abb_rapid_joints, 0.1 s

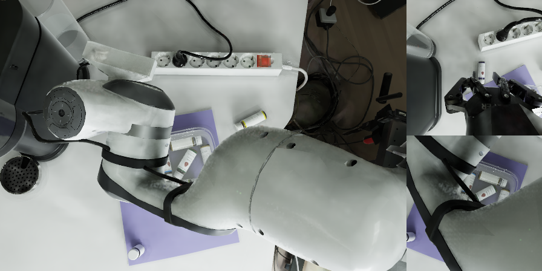R joints 8 61 -17 -70 -7 129 -87, 750 -123 52, -1 -36 -93, -100 0 1, 56. Camera 537 54 798, 6 -19 -98, -95 -31 0
MoveAbsJ [8.2,60.6,-17.4,-69.9,-7.5,129.0,-87.0], vmax, fine, tool0;
g_MoveTo 56.0;

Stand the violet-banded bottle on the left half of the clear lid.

MoveAbsJ [8.2,61.2,-17.7,-68.9,-7.7,128.8,-87.1], vmax, fine, tool0;
